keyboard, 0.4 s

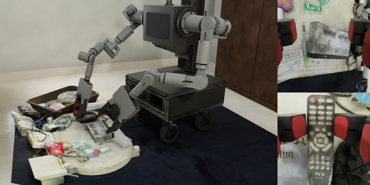R -454 868 1840, -28 95 -13, -45 -1 89, 28. L -212 777 1572, -60 73 32, -42 -63 65, 106. Base. Camera 953, 0 34 94, 100 0 0

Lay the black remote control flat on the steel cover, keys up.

R> d14 r3 s13 q8 x10
